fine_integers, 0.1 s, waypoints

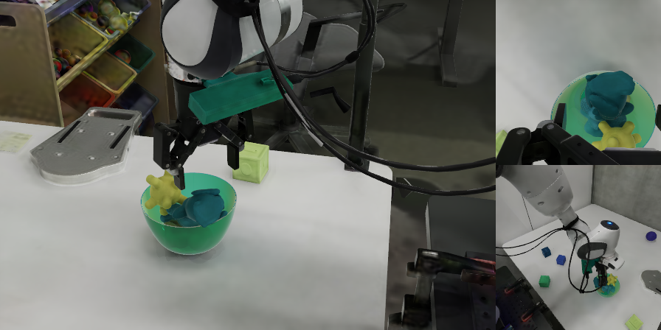R 519 -221 149, -1 -1 -100, 69 72 -2, 88. Camera 310 526 646, 17 -84 -52, -98 -20 0
51877,-22092,14887,-11693,-29086,227,8780

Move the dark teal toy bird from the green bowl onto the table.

52298,-22201,14912,-11809,-29107,-26,8780
